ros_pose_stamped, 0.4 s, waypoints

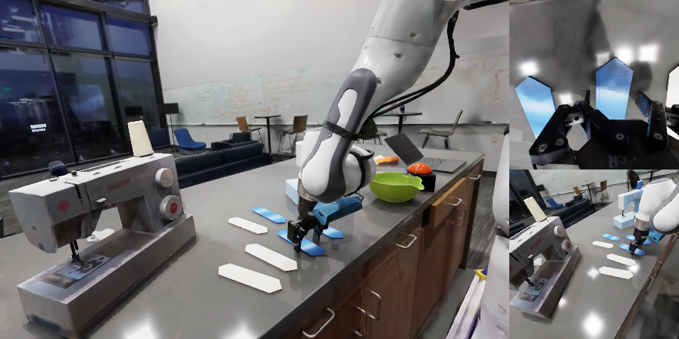R 432 -30 7, 16 -1 -99, 16 99 1, 72. Camera 31 491 414, 74 -63 -25, -66 -75 -7
pose: {position: {x: 0.4316, y: -0.0299, z: 0.0066}, orientation: {x: 0.080, y: 0.994, z: 0.000, w: 0.079}}
gripper: {position: 0.0716}

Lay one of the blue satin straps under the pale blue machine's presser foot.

pose: {position: {x: 0.4304, y: -0.0322, z: 0.0108}, orientation: {x: 0.076, y: 0.995, z: -0.004, w: 0.071}}
gripper: {position: 0.0275}
